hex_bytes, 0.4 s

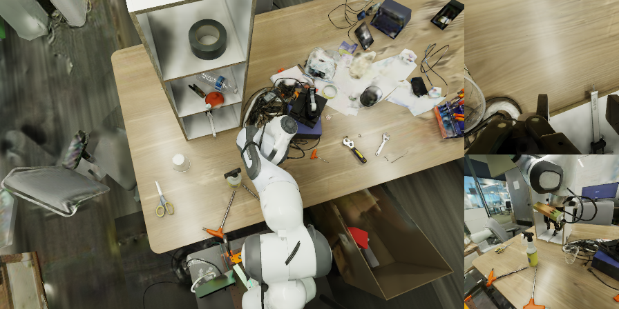R 101 1190 386, -30 95 9, -95 -30 -6, 47. Camera 1427, 2 96 27, 100 -2 0

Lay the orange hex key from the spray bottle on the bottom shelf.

A0770A8338297D06A96AB
